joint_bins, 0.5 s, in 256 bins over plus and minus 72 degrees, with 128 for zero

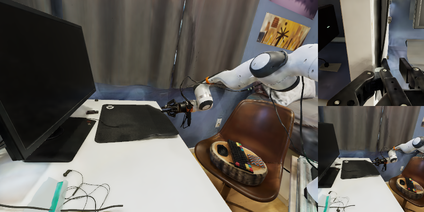R joints -38 78 23 -63 71 117 -47, 780 -97 29, 59 79 -19, 11 15 98, 24. Camera 214 593 398, 62 -70 -36, -71 -69 12

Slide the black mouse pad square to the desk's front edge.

121 108 123 108 124 127 131 244
